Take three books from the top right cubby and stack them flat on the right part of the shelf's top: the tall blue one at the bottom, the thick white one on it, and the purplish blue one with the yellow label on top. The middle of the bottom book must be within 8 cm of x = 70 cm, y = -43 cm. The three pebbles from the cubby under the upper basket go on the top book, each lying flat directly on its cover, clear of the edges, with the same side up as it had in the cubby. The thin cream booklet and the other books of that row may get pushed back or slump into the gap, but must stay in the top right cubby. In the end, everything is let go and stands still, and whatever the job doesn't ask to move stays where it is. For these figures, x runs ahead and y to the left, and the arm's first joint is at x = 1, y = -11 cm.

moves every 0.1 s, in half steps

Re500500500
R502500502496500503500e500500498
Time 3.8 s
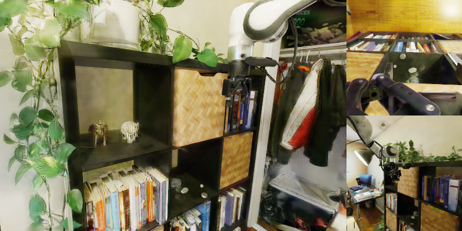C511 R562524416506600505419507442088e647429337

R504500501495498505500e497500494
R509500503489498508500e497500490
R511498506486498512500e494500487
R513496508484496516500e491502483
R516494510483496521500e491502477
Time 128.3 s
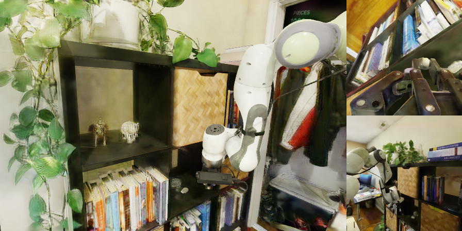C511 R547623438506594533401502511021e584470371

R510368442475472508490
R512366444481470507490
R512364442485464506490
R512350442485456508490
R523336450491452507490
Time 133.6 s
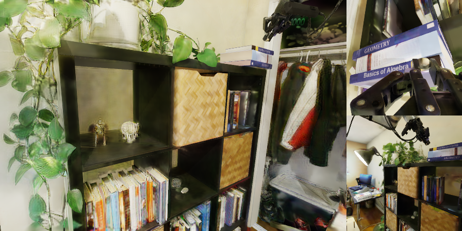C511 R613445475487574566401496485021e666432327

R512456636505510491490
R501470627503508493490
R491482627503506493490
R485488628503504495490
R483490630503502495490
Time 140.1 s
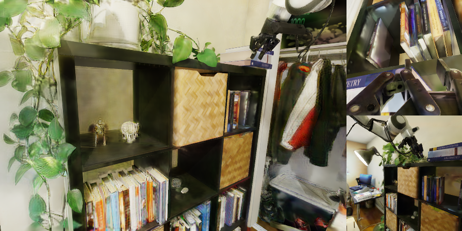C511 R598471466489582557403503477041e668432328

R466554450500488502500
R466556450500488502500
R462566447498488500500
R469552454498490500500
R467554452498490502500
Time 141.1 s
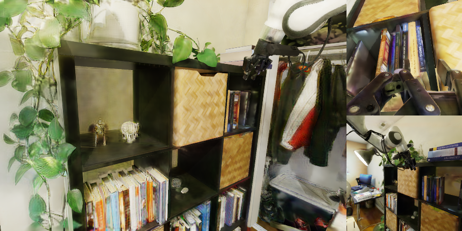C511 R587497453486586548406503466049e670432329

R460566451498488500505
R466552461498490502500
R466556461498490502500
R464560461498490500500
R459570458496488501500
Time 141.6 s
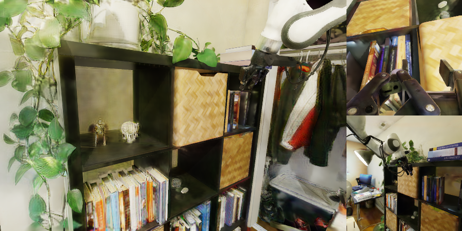C511 R582508448484588545408503461049e669432330

R464556465498490500500
R464558465498490500500
R462562463498490500500
R459570458496488501500
R464556465496490503500
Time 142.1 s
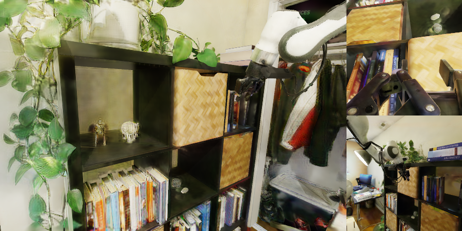C511 R576521441484590540410503456049e666431334

R464558465496490503500
R462560465496490503500
R460570460496490501500
R467556467496492503500
R464560465496492501500
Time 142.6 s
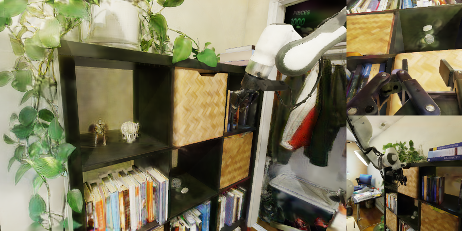C511 R571533436483592536413503451049e661430339

R462562465496490501500
R458572460494490501500
R465556467496492503500
R465558467496492503500
R465556469496492503500
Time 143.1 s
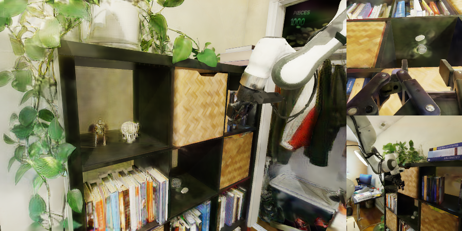C511 R566545430483593531415502447049e654429344

R467554469496492503500
R469550470496492503500
R474536476496494503500
R477528479498494502500
R479522483
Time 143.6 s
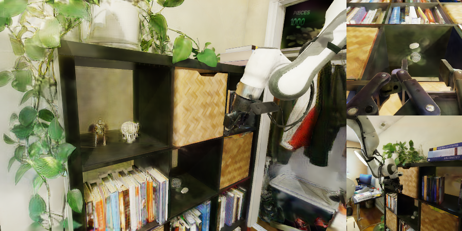C511 R562554426483594528418502443049e648429349

R480516485499496504500
R482514485
R482512485
R482510487
R484510486499498504500
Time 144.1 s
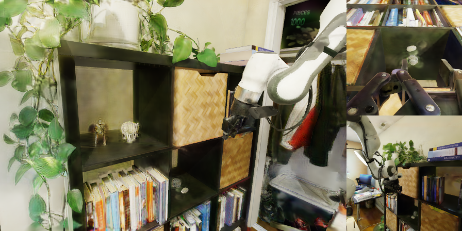C511 R560558425483595527419502442049e644429351

R484508486
R486504488
R487498492
R489494494
R489492494
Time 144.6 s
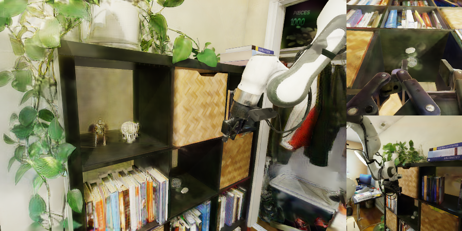C511 R560560424483595526419502441049e643429351

R489492494
R489492494
R491492493
R495494495
R497496494
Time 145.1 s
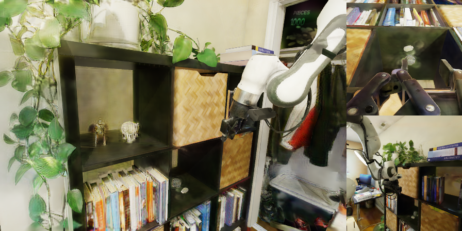C511 R558559424481594527419500441049e643429351

R499496496
R501498496
R504498497
R504498497
R504498497
R504498497
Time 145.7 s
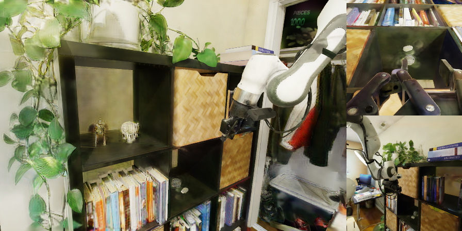C511 R558559423481594527419500442049e643429351

hold
hold
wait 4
R497504505e493502505
R488518512500498498500e472504516
R473538522500496498500e444510535
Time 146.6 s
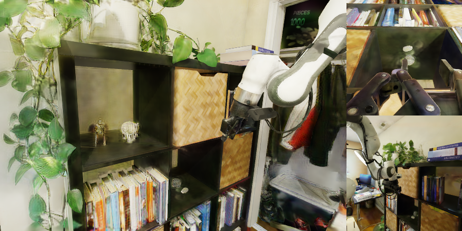C511 R558559423480594526419499442049e642430352

R454568533500494498500e405522557
R436600548500490498500e368538578
R424634558500490498500e335560599
R418666563501488496500e315586613
R418694561501488496500e305612618
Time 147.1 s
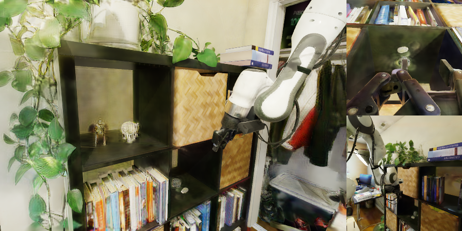C511 R550575428479594525421499438049e625436362

R423716554501486496500e307640618
R434730546502486498500e318662610
R449734536502486498500e337678601
R463730526502486500500e359684588
R476714516502488500500e385680572
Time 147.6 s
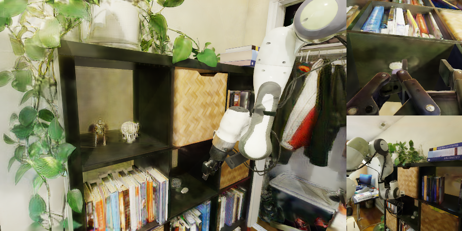C511 R543611431478595523426499433049e598459378

R485690508502488502500e412666558
R491654505502490502500e436640544
R489610506502492502500e458604531
R487568510e477566520
R488536512
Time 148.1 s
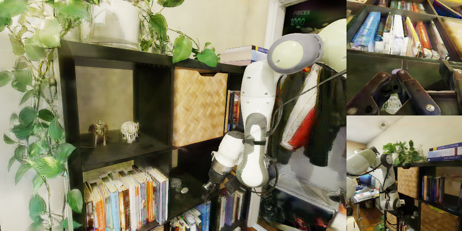C511 R543633431477595523428499430049e587478384

R488520512
R491514507
R495514505
R496516503
R498516502
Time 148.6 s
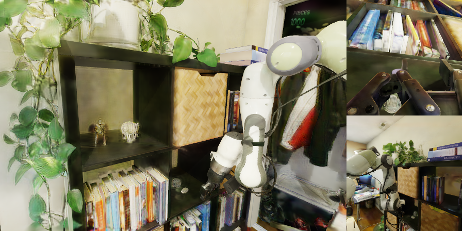C511 R542634432477595523429500430049e587479385

R498514502
R498508502
R498504500
hold
hold
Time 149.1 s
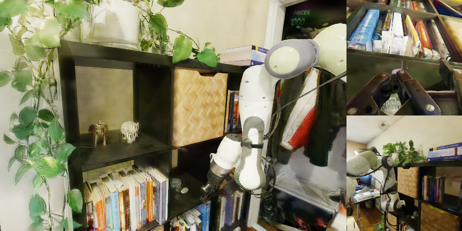C511 R542635432476594523429499429049e586481386

R500496500
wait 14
R504500497
R497508521505498503500
R490518542507496507500
R482530569512492510512
R475544589514490514512
R474548583512490514508
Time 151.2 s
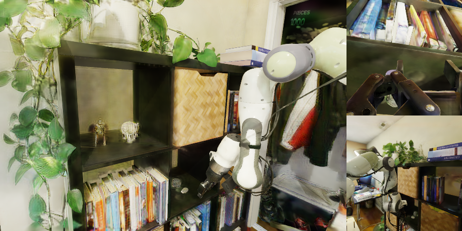C511 R540636440472592527430500428062e587485389

R468556584513488516500
R464558582513486516500
R462554572513486516500
R460554571511486517508
R461552564511488517508
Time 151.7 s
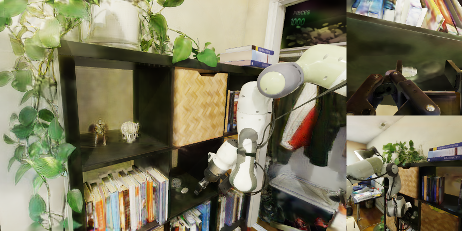C511 R538642455464588532434500425066e590496397

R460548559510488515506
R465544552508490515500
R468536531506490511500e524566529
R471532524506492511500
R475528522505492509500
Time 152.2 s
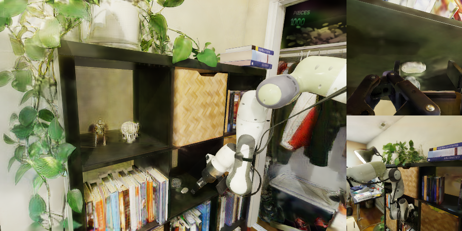C511 R534646463459585534437500422069e594505402

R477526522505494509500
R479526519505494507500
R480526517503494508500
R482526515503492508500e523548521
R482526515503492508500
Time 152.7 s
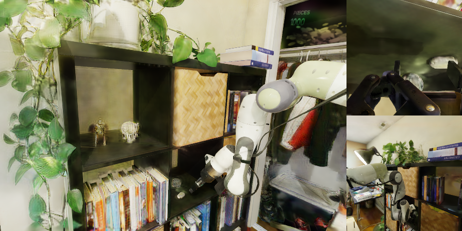C511 R533647466456583535438500422069e596509404

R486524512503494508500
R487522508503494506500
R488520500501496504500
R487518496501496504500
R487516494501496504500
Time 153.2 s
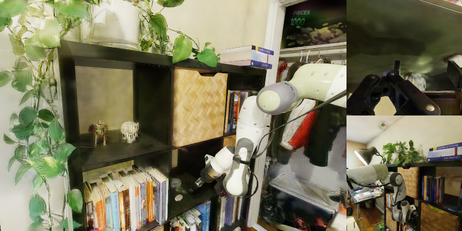C511 R532648468455582536439500421069e598512405

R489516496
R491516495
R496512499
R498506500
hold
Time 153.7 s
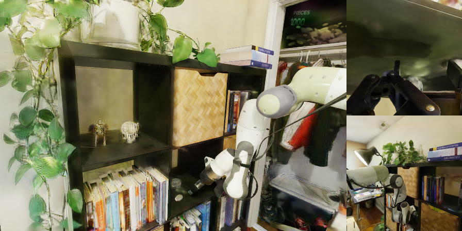C511 R531650468453581535440500420069e598515405

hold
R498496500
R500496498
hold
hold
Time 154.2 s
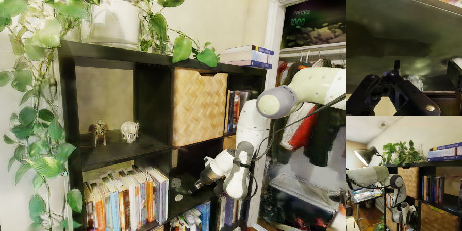C511 R531650468453581535440500420069e598515405

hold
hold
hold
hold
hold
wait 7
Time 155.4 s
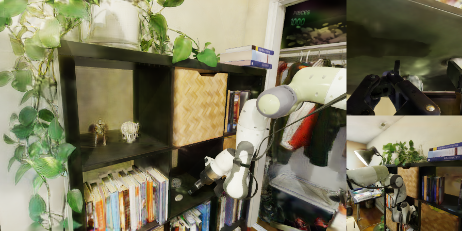C511 R531650468453581535440499420069e598515405

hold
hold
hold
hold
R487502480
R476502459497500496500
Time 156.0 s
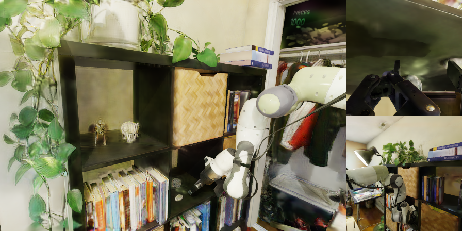C511 R530650466453581535440499420069e597514405

R467502444
R467500442497502494500
R472498450497502494500
R485498466
R493498477
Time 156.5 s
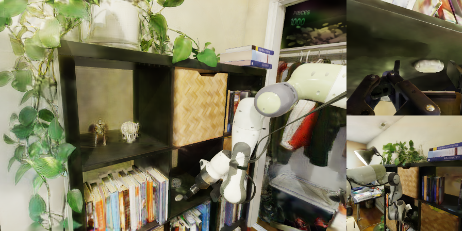C511 R524650456454583532442499419069e591512399

R500500486499504496500
R500502488499504496500
R498502488499504496500
R496502486499504496500
R494502487499504496500
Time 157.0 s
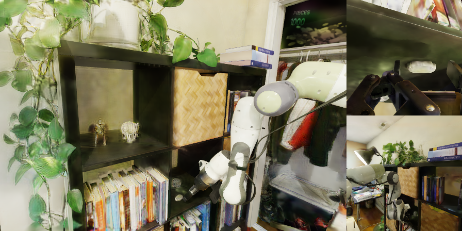C511 R523650453455583532442499419069e589511397

R494502487499504496500
R497502490
R501504496e500496498
R504504501e502496502
R505504503
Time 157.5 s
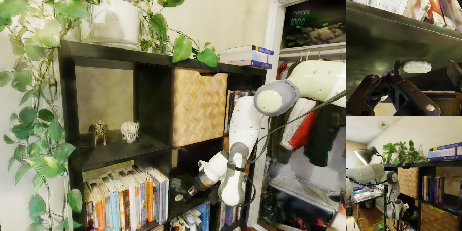C511 R522650451455583532441499420069e587510395

R502504502
R502504502
hold
hold
hold
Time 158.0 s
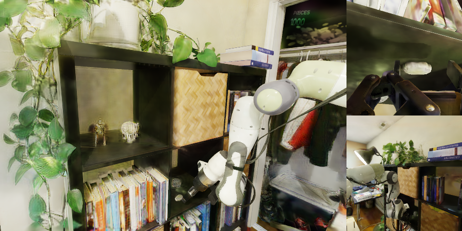C511 R522650451456584532440500420069e587510395

R484508516
R470512527
R464512530
R456516533
R458522531
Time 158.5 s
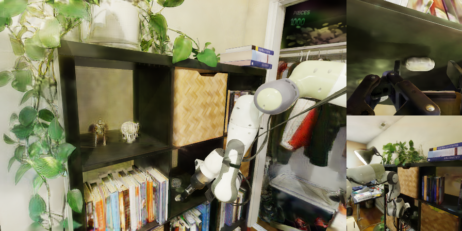C511 R519650454458585532440500420069e588510396

R460528528
R463530526
R469532523
R473532520
R476530518
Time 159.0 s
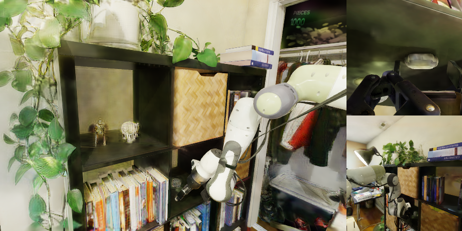C511 R515652457458585532440500420069e589514397

R476530516
R476530514
R478530513
R481526511
R483522509
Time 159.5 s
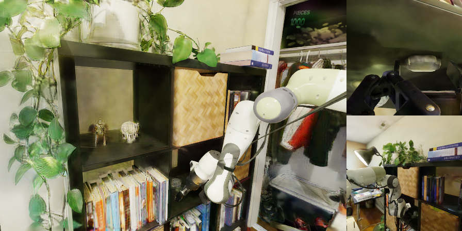C511 R514654458458585532440500420069e589517397

R485518508
R487516506
R487514506
R489514506
R489514506
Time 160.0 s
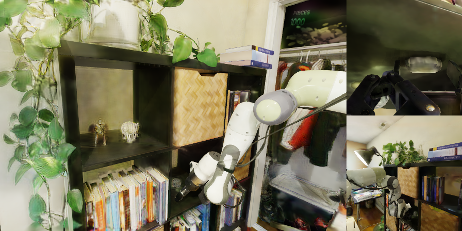C511 R513656458458585532440500420069e589519397

R491510505
R493504505
R494498503
R496496503
R500494500
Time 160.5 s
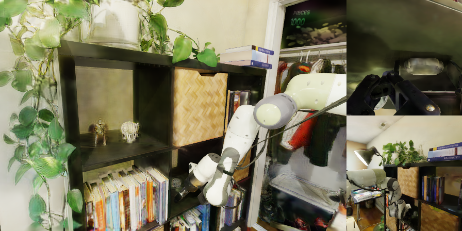C511 R512657459456584532441500419069e590522396

R502496498
R504498497
R504498497
R504498497
R504498497
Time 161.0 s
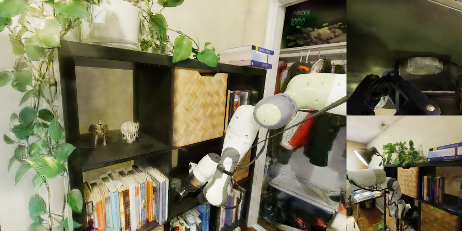C511 R512657459456584532440500420069e590522396

R504498497
R504498497
R504498497
R504498497
R502496500
R502496500
R500496500
R500496498
R500496498500500500460
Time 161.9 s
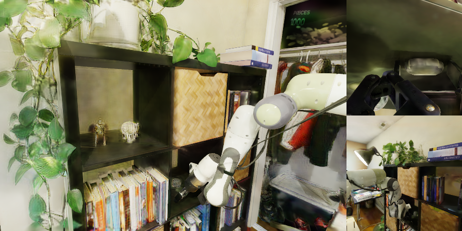C511 R512657459456584533440500420067e590522396

R500496498500500500460
R500496498500500500460
R502500498498500498460
R500500500498500498460
R500500500500500500460
